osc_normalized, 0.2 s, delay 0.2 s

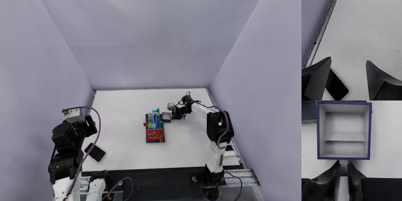R 419 -150 41, 11 70 -70, 99 -13 2, 12. L 240 359 323, 91 20 -37, 21 -98 0, 60. Camera -55 41 878, 62 -2 -79, -4 -100 0

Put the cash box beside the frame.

[0.007, -0.003, -0.002, -0.001, 0.000, 0.029, 1.00, 0.000, 0.000, 0.000, 0.000, 0.000, 0.000, -0.27]
